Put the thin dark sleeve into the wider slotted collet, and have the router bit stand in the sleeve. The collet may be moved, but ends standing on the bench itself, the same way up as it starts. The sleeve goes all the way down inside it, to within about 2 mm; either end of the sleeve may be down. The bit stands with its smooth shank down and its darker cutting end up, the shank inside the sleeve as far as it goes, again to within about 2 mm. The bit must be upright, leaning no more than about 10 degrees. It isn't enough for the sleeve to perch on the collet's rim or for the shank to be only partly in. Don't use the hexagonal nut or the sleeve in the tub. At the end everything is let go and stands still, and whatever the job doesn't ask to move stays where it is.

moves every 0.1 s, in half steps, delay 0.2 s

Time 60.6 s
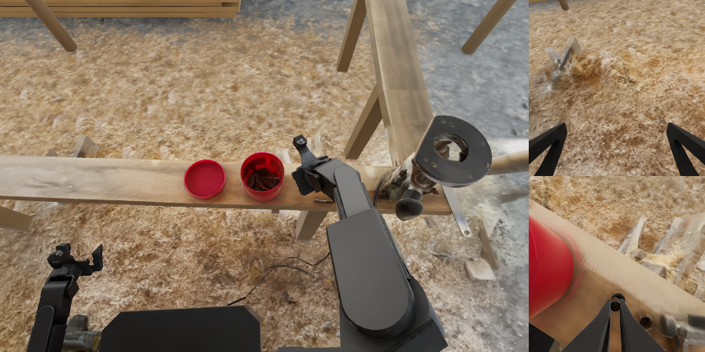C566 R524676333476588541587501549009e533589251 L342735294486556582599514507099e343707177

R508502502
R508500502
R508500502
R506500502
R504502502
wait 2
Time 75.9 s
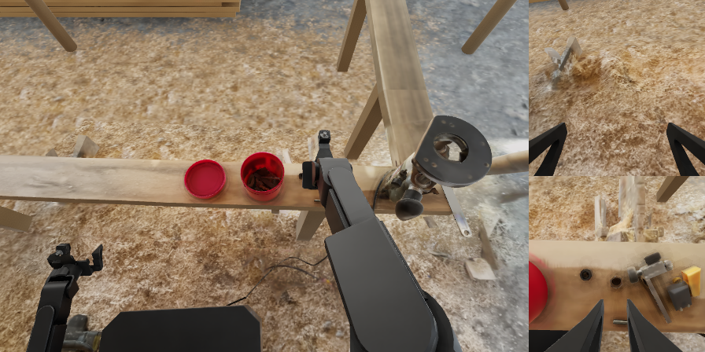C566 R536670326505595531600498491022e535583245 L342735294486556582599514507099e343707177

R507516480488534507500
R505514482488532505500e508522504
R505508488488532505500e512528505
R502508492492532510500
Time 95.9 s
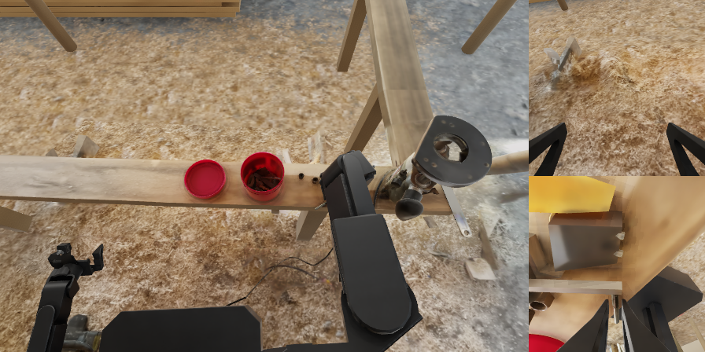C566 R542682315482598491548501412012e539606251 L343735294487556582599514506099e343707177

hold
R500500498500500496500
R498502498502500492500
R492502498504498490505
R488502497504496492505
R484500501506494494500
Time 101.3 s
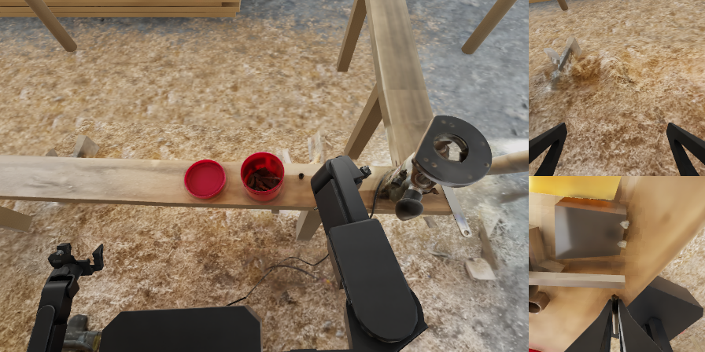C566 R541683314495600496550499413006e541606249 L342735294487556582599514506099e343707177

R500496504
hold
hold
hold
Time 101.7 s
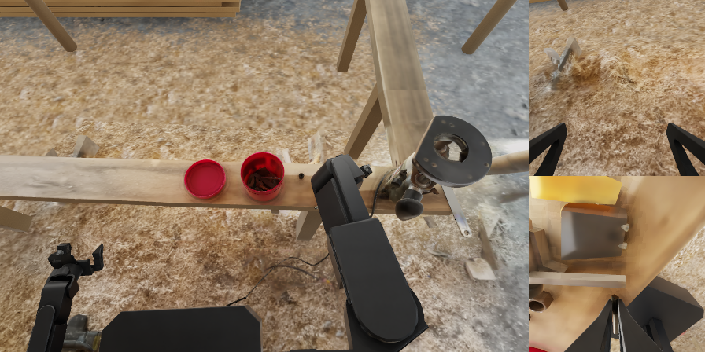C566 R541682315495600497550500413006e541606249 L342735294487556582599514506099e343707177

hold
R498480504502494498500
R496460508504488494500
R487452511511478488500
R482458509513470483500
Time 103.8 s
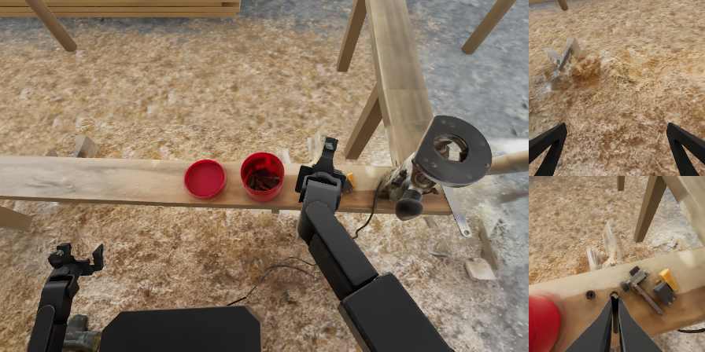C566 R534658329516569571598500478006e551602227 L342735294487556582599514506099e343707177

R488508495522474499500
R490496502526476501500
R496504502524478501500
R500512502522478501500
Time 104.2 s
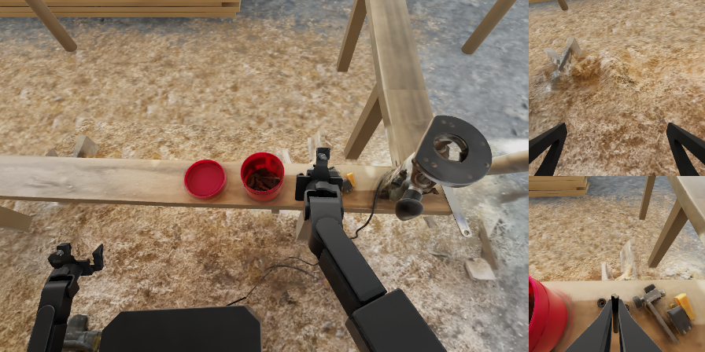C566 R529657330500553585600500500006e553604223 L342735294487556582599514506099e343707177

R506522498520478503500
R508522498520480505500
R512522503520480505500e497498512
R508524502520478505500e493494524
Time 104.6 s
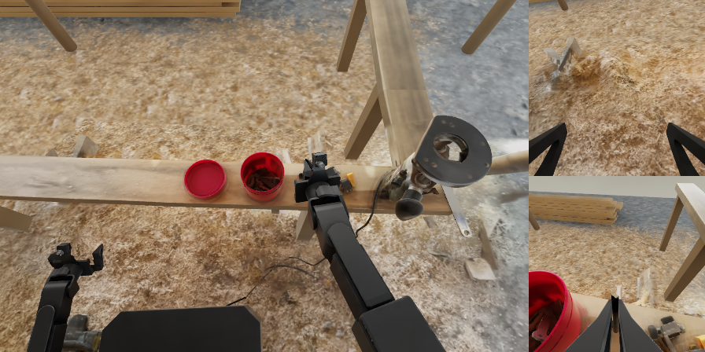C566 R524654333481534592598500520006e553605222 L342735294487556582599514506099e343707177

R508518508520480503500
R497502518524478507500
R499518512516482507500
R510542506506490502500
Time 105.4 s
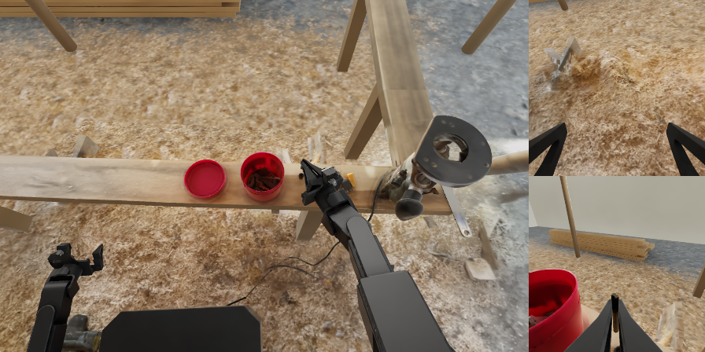C566 R523662334454510588589500546006e549605233 L342735294487556582599514506099e343707177

R504510500
R504518500
R502516498e489494520
R500518496e491494518
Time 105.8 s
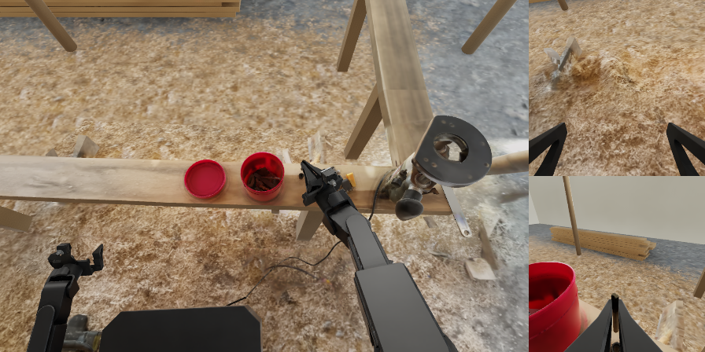C566 R523660335454506589589499546006e547604237 L342735294487556582599514506099e343707177

R500510498
R500494502
R500494502
R500496502
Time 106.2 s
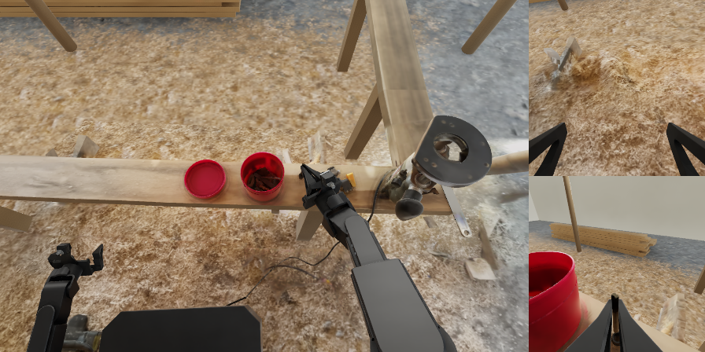C566 R523664334454509588589499546006e546604238 L342735294487556582599514506099e343707177

hold
hold
hold
hold
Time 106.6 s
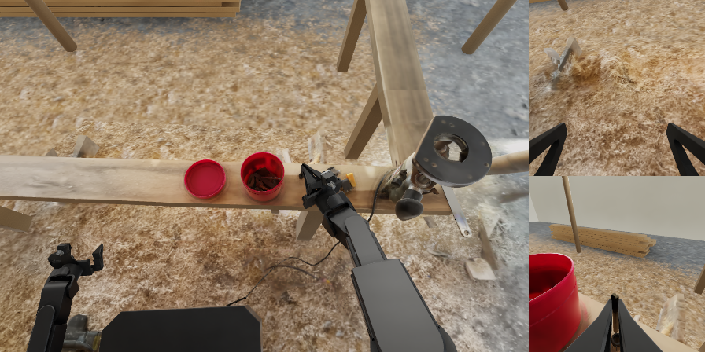C566 R524664334454509589589500546006e546604239 L342735294487556582599514506099e343707177

R502504502502500502507
R502508504
R502516504
R502526500
R502524498e487494523
R502520498e485490525
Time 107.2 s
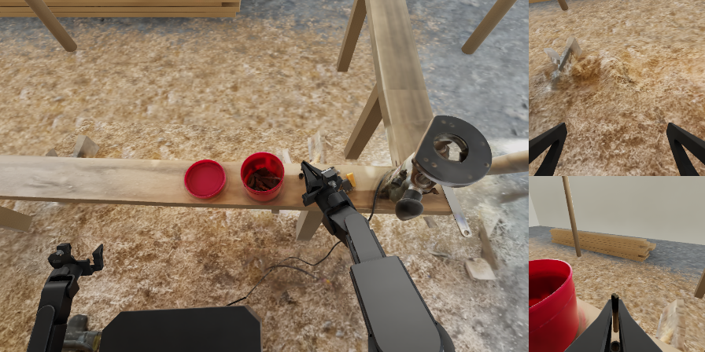C566 R524663335454506589589500546006e545603240 L342735294487556582599514506099e343707177

R498526496494498494500
R504512498
R506512498
R506514496
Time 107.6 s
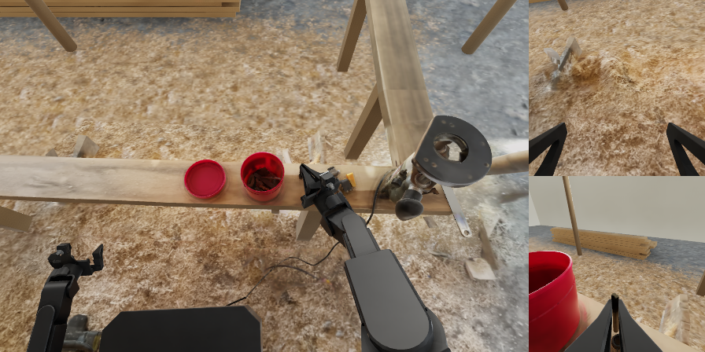C566 R523666335454506589589501546006e544603243 L342735294487556582599514506099e343707177

R504514496e491496512
R504514496e494496510
R502510498
R504502500
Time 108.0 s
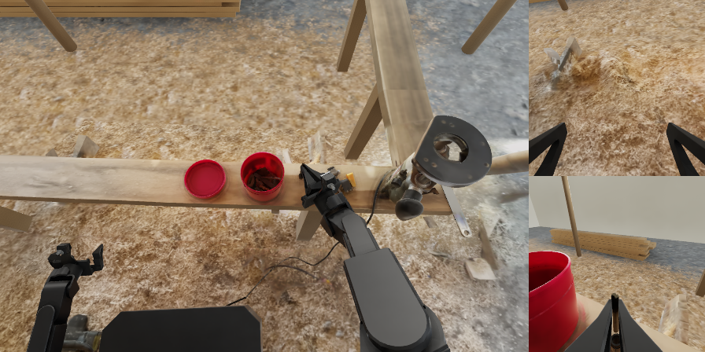C566 R523667335454507589589501546006e543603244 L342735294487556582599514506099e343707177

hold
hold
hold
hold
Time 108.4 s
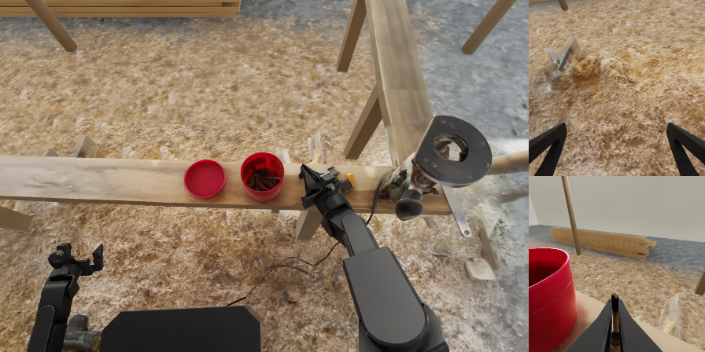C566 R524667335454506589589500546006e543603245 L342735294487556582599514506099e343707177

hold
hold
hold
hold
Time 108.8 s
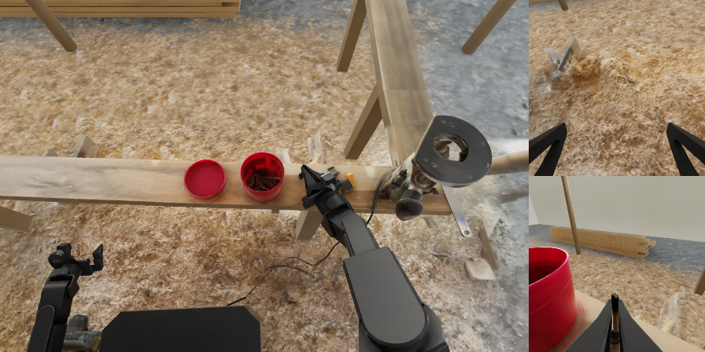C566 R524667335454507589589500546006e543603245 L342735294487556582599514506099e343707177

R498502500
R500504498
R500506498
R500508498
R500510496e489496516
R500514496e487494517
R500510498
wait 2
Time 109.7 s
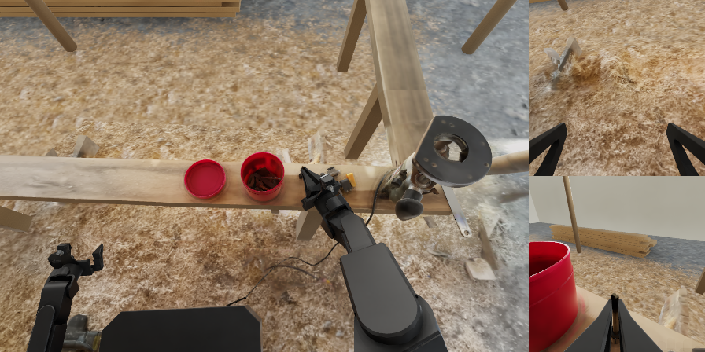C566 R524669335454508588589500546006e541602247 L342735294487556582599514506099e343707177

hold
hold
hold
hold
hold
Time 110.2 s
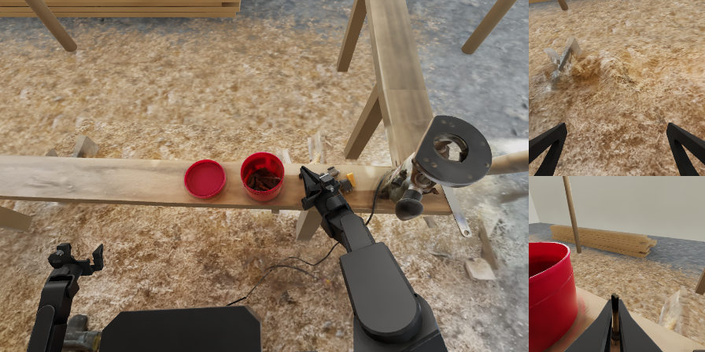C566 R524669335454507588589500546006e541602247 L342735294487556582599514506099e343707177

R502504498
R502504498
R502508498
R500508498
R500508498
R500508498e489496516
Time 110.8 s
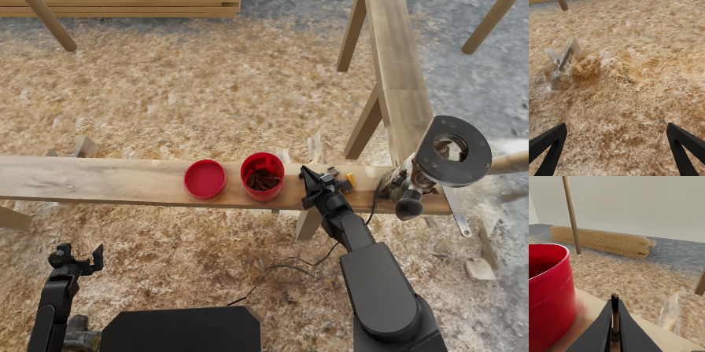C566 R524668335454507589589500546006e541602247 L342735294487556582599514506099e343707177

R500510498e487496517
R494514498
R492512498
R494514498
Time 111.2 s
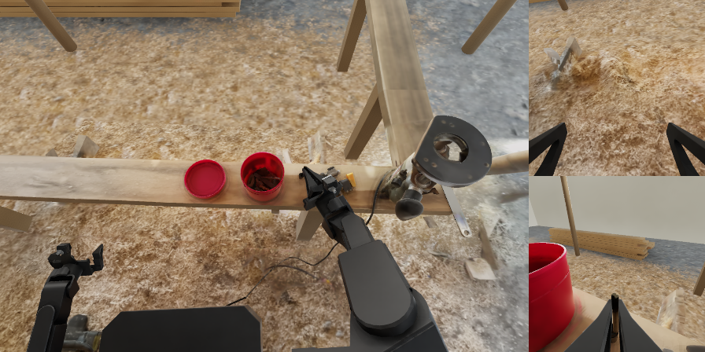C566 R525669335455505589589500545006e540602249 L342735294487556582599514506099e343707177

R494512498
R494510500
R494512498e487498517
R494514498e485498519
R492514498496496498500
R494516496494498498500
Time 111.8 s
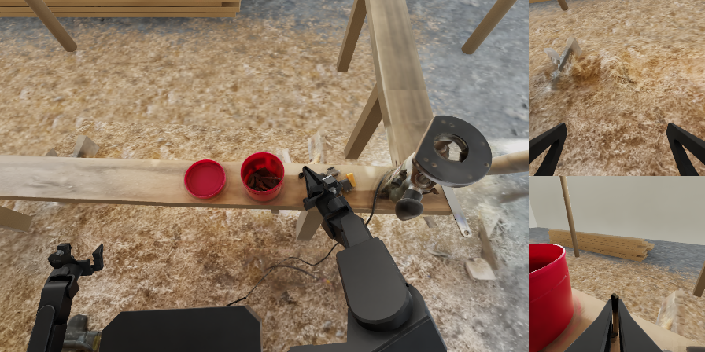C566 R525669335455504589589499545006e539602250 L342735294487556582599514506099e343707177

R496512496
R494512494
R496512496
R496512496
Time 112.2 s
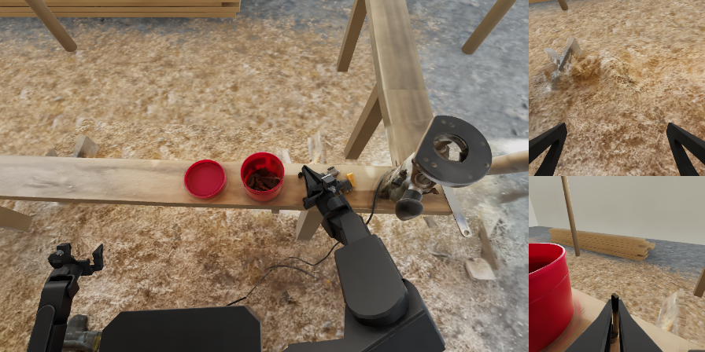C566 R525669335455505589589499545006e538601251 L342735294487556582599514506099e343707177

R496510496
R496510496
R496510494
R496510494
R496510494
R496510494
R496510494
R496510494
R496506496
R496502496
R496498496
R496492496
R496488496
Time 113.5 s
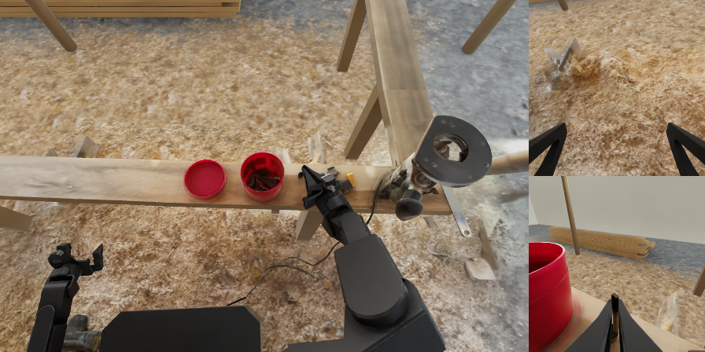C566 R525669335455506589589499546006e538600251 L342735294487556582599514506099e343707177

R496486498
R494484500
R496482500
R498480502
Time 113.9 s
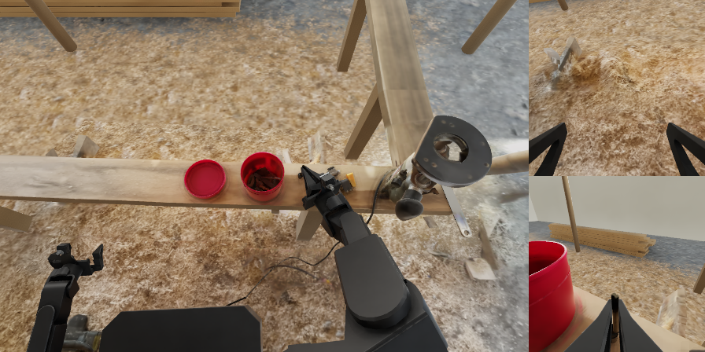C566 R524669335454509588589499546006e538599251 L342735294487556582599514506099e343707177

R500472506506500504500e498488500
R502472506508500504500e498490500
R502476508506500502500
R495476512506500502500
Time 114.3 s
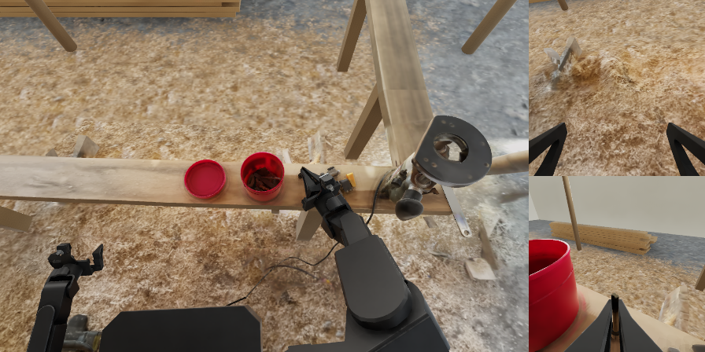C566 R524669334454510588589501546006e538599251 L342735294487556582599514506099e343707177

R497474512508500500500
R497474512508500502500
R498476510506500502500
R498480510
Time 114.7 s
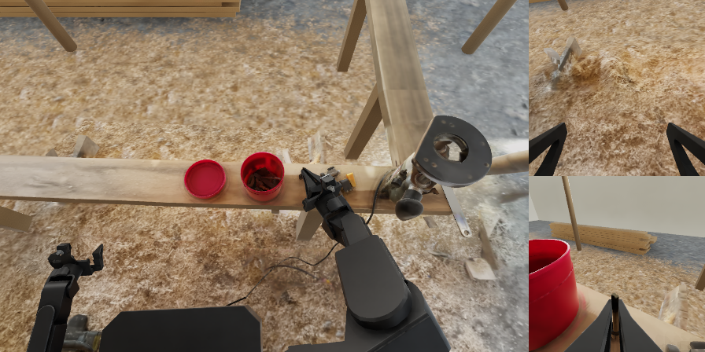C566 R524669334454510588589501546006e538599251 L342735294487556582599514506099e343707177

R498486508
R500492504
R498496504
R500496502
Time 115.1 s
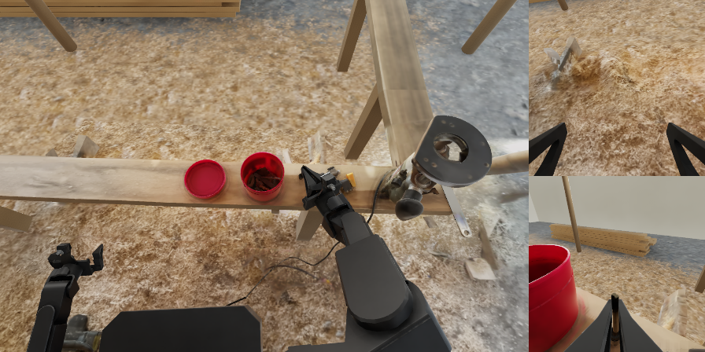C566 R524667334454509588589500546006e538598251 L342735294487556582599514506099e343707177

R500498502
hold
hold
R502502500
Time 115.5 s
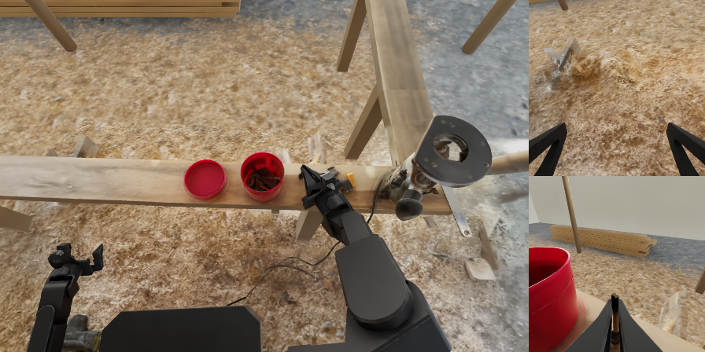C566 R524667335454508588589500546006e538598251 L342735294487556582599514506099e343707177

R502504500
R502504500
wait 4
R500502500e492498510
Re492498510
R500510496
R506510494
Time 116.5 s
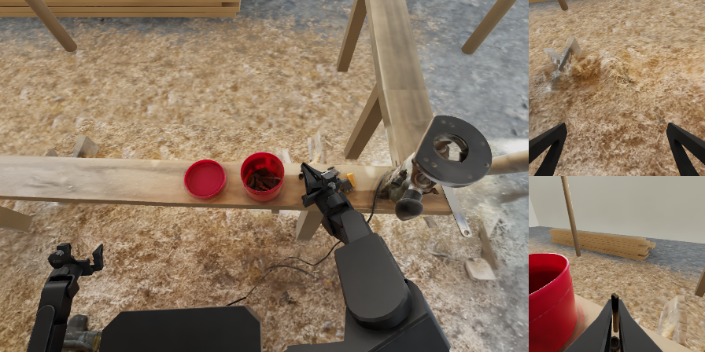C566 R523666336454506588589500546006e537598251 L342735294487556582599514506099e343707177

R506508494
R504504496
R502504498
hold
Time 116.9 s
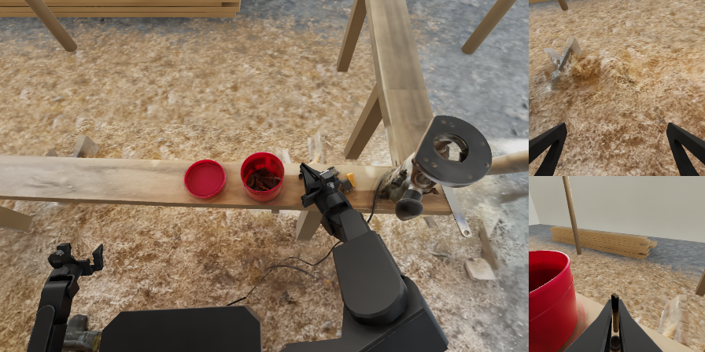C566 R523666336454507588589500546006e536598252 L342735294487556582599514506099e343707177

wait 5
R500504500
R500504498
R500506498
hold
hold
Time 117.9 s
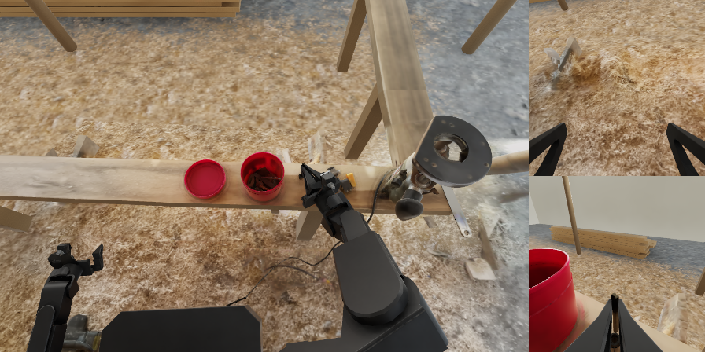C566 R524667335454507589589500546006e536598252 L342735294487556582599514506099e343707177

hold
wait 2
Re492498510
R500502500e492498510
R498502504
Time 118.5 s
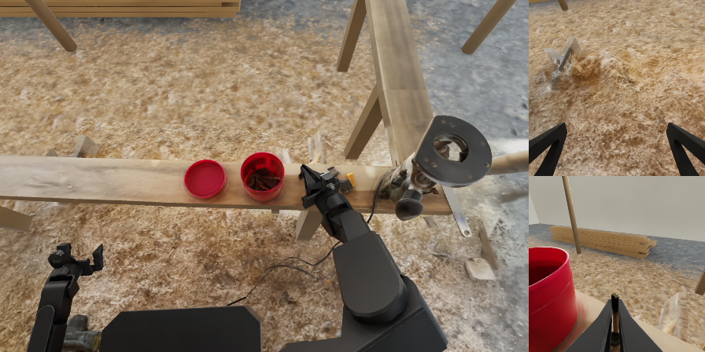C566 R524667335454507589589500546006e536598252 L342735294487556582599514506099e343707177

R498494504
R498496504
R498496502
R498496502
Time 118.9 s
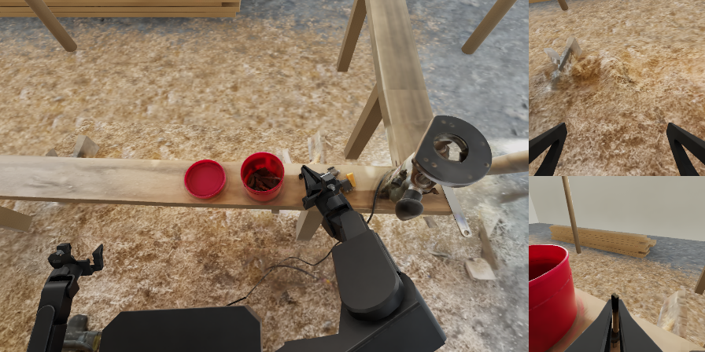C566 R524668335454508589589500546006e536598253 L342735294487556582599514506099e343707177

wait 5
R500500498
R500502496
R500504494
R500502494
R500502496
R498502496
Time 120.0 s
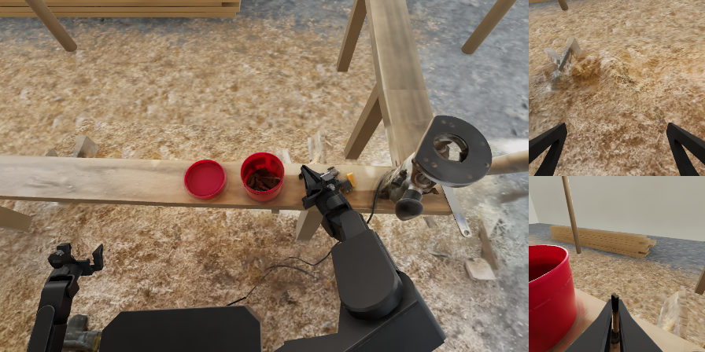C566 R524668335454508589589500546006e535598253 L342735294487556582599514506099e343707177

R500502496
R498504496
R498504496
R498504496
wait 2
R500502500
hold
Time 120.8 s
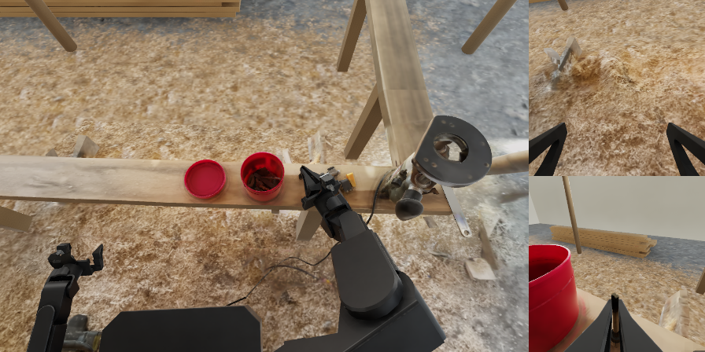C566 R523668335454507589589500546006e535598254 L342735294487556582599514506099e343707177

R500502500
hold
R500502502
hold
hold
R502504500
R502506500e492502510
R502506500e491502512
R500510500
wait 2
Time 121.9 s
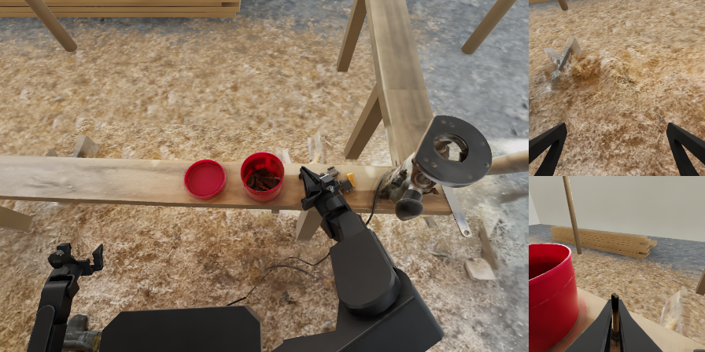C566 R523668334454507588589500546006e535598254 L342735294487556582599514506099e343707177

hold
hold
hold
hold
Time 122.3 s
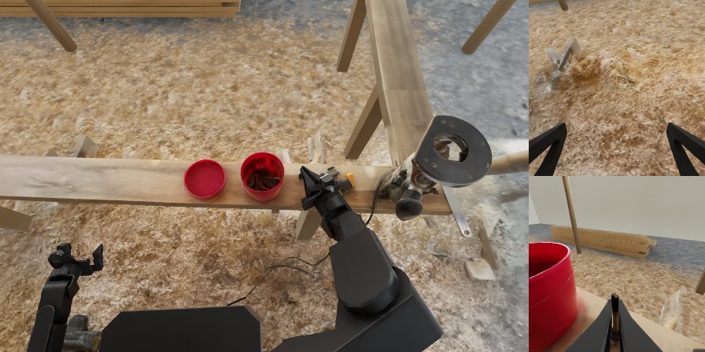C566 R524669335454507589589500546006e535598255 L342735294487556582599514506099e343707177

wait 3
R502502500
hold
hold
R500500498
R500502500
hold
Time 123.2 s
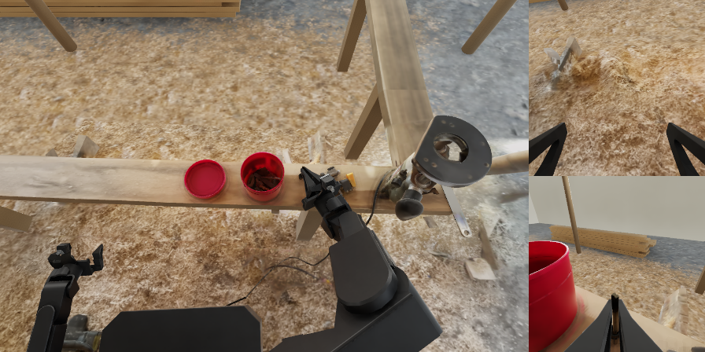C566 R524669335454507589589500546006e534598255 L342735294487556582599514506099e343707177

hold
R498500500
hold
R498502500
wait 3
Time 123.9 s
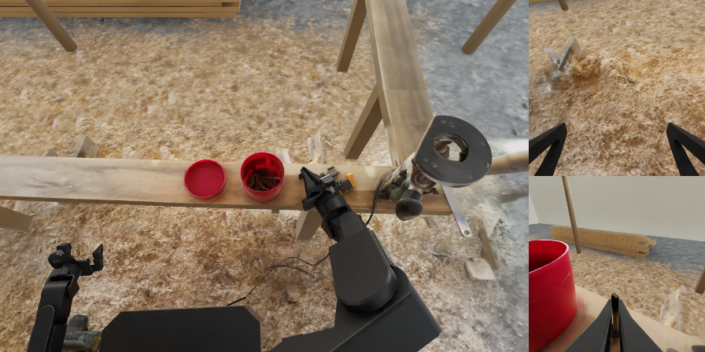C566 R524670334454507589589500546006e534599255 L342735294487556582599514506099e343707177

Re494498508
Re494500508
hold
R504500498
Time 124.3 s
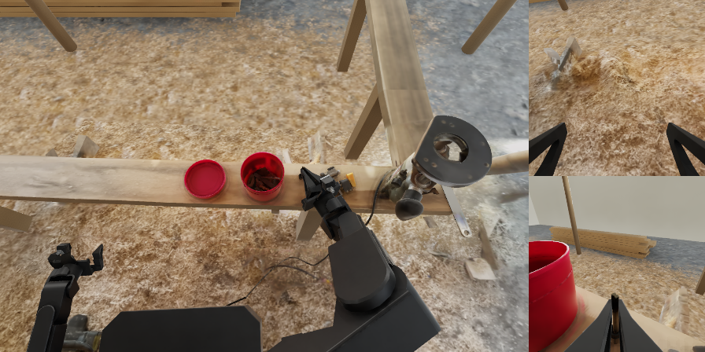C566 R524670334454507589589500546006e534599255 L342735294487556582599514506099e343707177

R504500498
hold
hold
hold
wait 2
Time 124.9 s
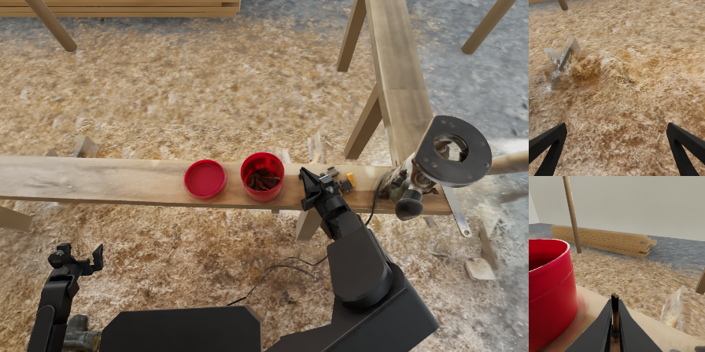C566 R524670335454507589589500546006e533599256 L342735294487556582599514506099e343707177

R502500500
hold
R500502500
R500504500
R500506500
R500508500
R498508500
R498506500
R496504502
R496502502
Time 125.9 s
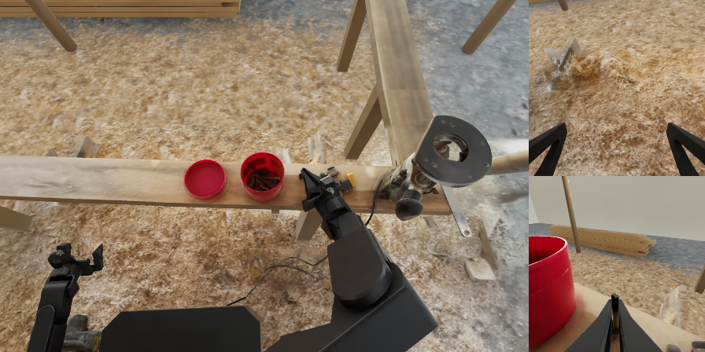C566 R524671334454507589589500546006e533599256 L342735294487556582599514506099e343707177

R496502502
R496504502
R496504502
R494500504e492500510
R494496504e492498510
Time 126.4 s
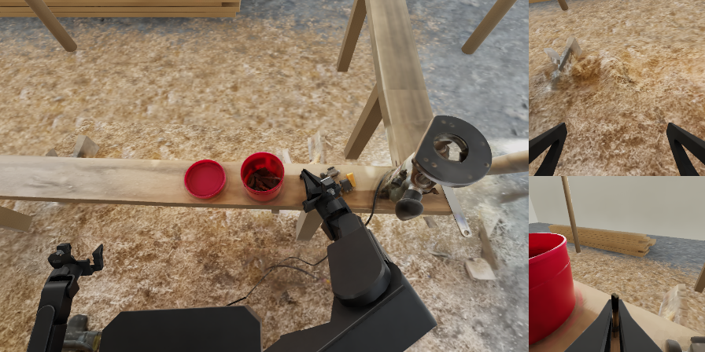C566 R525672334455508589589500546006e533600257 L342735294487556582599514506099e343707177

R494500504
hold
hold
hold
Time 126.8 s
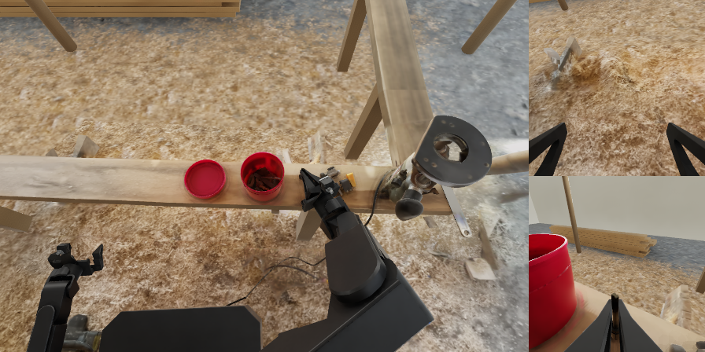C566 R524672335454507589589500546006e532600258 L342735294487556582599514506099e343707177

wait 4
R498500502
R498500502
R498502500
R498504498
R498504496
R498506496
R500506496
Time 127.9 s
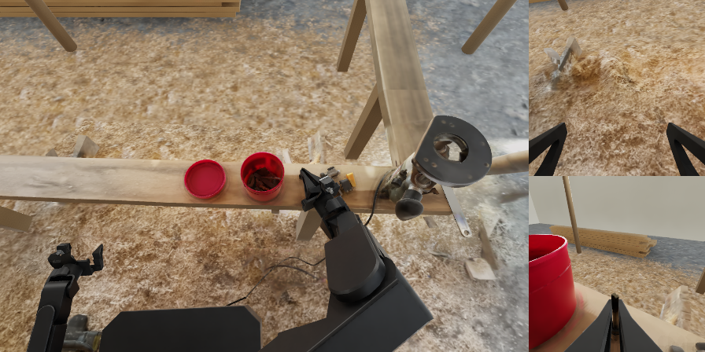C566 R524672335454507589589500546006e532600258 L342735294487556582599514506099e343707177

R500508496
R500508498
R500508498
R500506498500500500515
R500504498500500500515
R498504500500500500510
Re494500506
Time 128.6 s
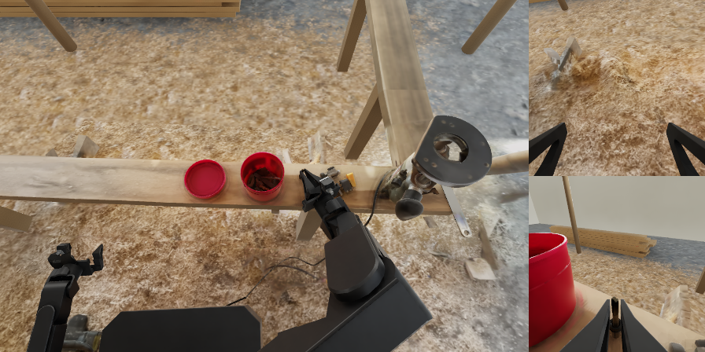C566 R524672334454507589589500546018e532600258 L342735294487556582599514506099e343707177

hold
hold
hold
R511498484
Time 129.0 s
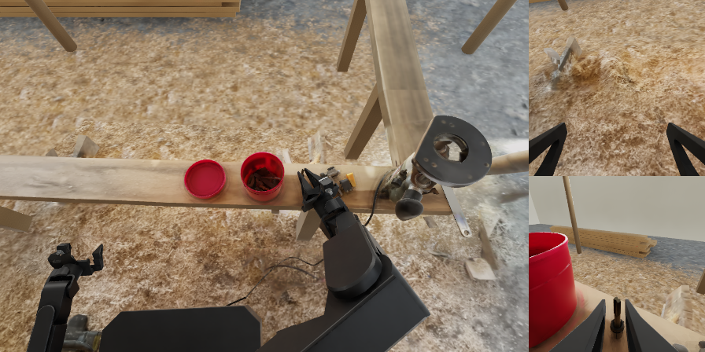C566 R523672335454507588589500546019e532600259 L342735294487556582599514506099e343707177

R517494471
R522484459
R520472459
R516470467
